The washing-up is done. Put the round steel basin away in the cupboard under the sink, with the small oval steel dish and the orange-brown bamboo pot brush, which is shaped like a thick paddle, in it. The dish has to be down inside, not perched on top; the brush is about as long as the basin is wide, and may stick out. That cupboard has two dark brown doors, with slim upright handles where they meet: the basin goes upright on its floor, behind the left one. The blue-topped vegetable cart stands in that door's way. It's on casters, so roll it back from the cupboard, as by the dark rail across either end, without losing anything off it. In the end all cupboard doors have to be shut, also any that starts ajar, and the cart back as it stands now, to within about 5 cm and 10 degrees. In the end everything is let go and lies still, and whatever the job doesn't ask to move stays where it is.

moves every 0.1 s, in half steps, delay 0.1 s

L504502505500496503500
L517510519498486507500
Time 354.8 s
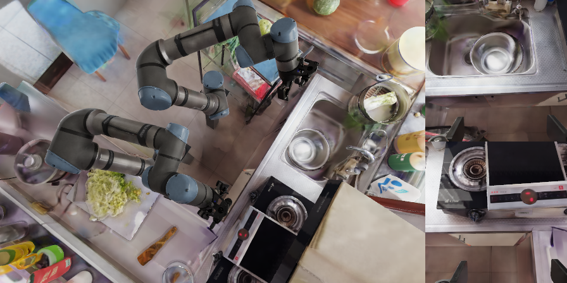C581 R510705224539589475446501416088 L586699339541587474444502418087

L536524540497472515500
L558538569493454523500
L577554600492436532500
L592570626489420539500
L599586651490406543500
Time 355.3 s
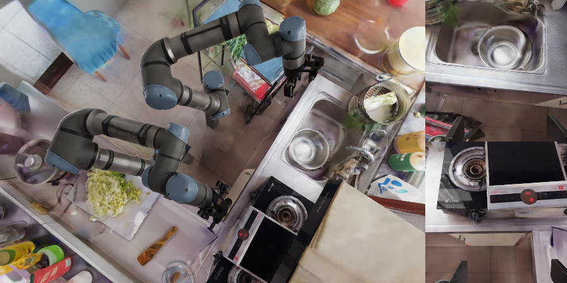C581 R510705224539589475446501416088 L593704348536591480462494408087

L602600671491394547500
L599610687492386549500
L589618694495384549500
L578622695498384547500
L563620689499390544500
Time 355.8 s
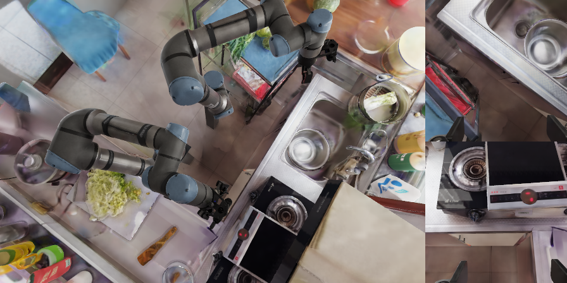C581 R510705224539589475446501416088 L606718371522597491514488402087

L549614677502398539500
L536602657504410535500
L525586630504426528500
L516564596503446520500
L511542563503464513500
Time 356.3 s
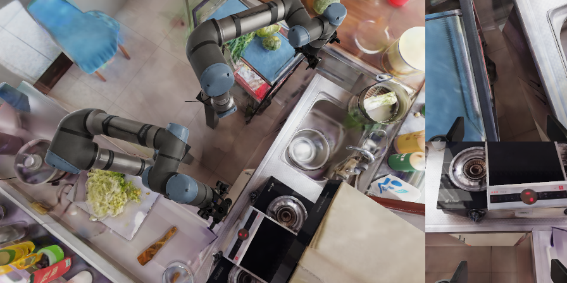C581 R510705224539589475446501416088 L613734396505600499561496421087

L507524538502480509500
L503512520501490504500
L503506510
L502502506
hold
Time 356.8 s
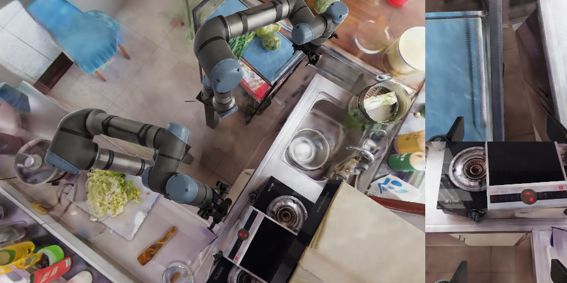C581 R510705224539589475446501416088 L614738402500600500570500429087

hold
hold
hold
hold
L497512500500500500460
L496524501500500500460
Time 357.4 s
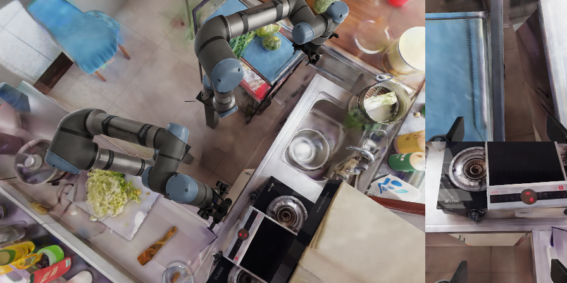C581 R510705224539589475446501416088 L615738402500600500571500429087

L494536502500498500460
L492544503
L494548505500500500460
L494542505500500500474
L495542504500500500488
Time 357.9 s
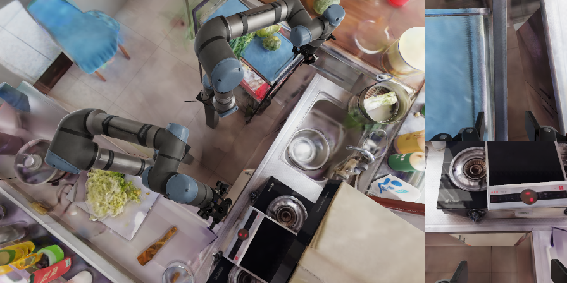C581 R510705224539589475446501416088 L614743403500600500571500430047

L495544504500500500489
L496546501500500500495
L496550501
L496550501
L498544501
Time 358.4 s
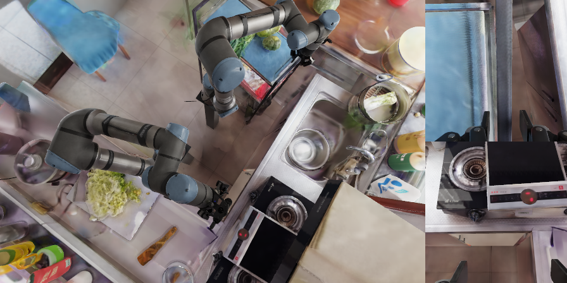C581 R510705224539589475446501416088 L613750403500600500571500430036

L498532501
L498520501
L500512500500500500484
L499506498500500500484
L499504498500500500484
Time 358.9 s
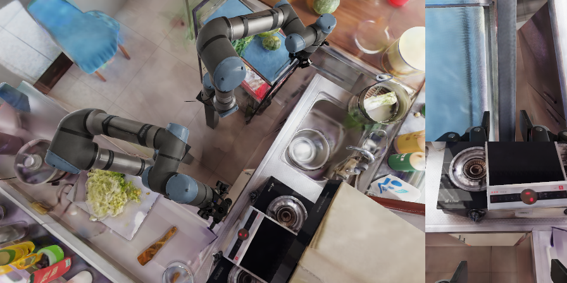C581 R510705224539589475446501416088 L613754404500600500571500430036

hold
L500500500500500500493
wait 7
L497498502
L494498505
L483498511
L475498517
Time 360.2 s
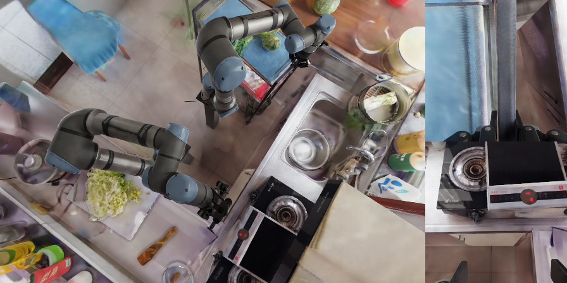C581 R510705224539589475446501416088 L613755404500600499571500430019

L466498521
L461500525
L466500521
L464500523
L464500523
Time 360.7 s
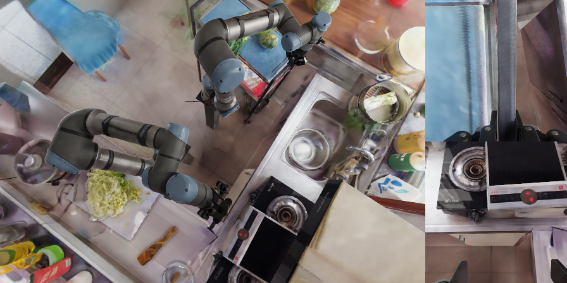C581 R510705224539589475446501416088 L608755407500600500571500430019

L460500523
L458500525
L457500526
L457500526
L458500527
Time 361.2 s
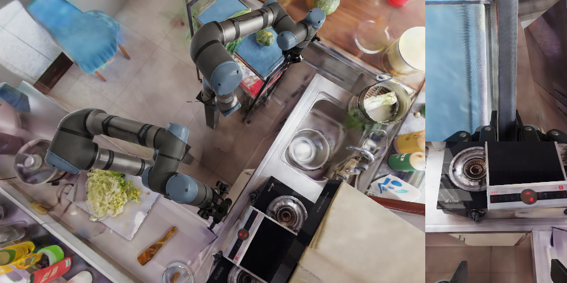C581 R510705224539589475446501416088 L603755410500600500571500430019

L458500527
L458500527
L458500527
L457500526
L457500526
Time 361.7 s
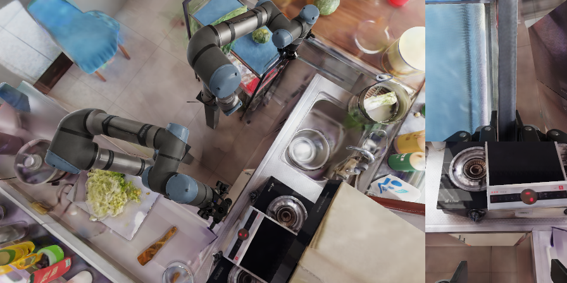C581 R510705224539589475446501416088 L596755414500600500571500430019

L457500526
L457500526
L458500527
L460500526
L460500526
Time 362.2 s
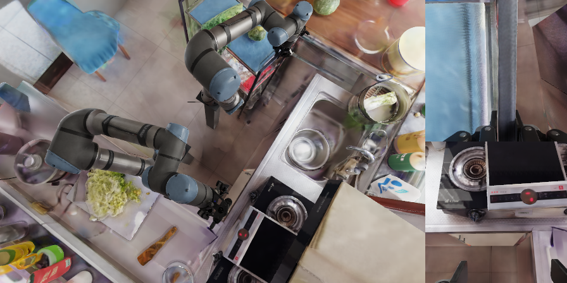C581 R510705224539589475446501416088 L590755418500600500571500430019

L460500526
L457500526
L457500526
L457500526
L457500526
